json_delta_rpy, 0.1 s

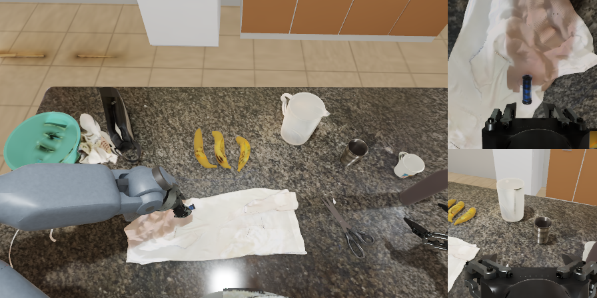R 296 -461 238, 76 29 -58, 35 -94 -1, 103. L 362 151 65, 18 -19 -96, 87 49 7, 45. Camera 109 31 889, 49 0 -87, 0 -100 0

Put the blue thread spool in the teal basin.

{"left": {"position": {"x": -0.1, "y": 0.0, "z": -4.5}, "rotation": {"roll": 0.0, "pitch": -0.2, "yaw": 0.0}, "grip": 0.35}}
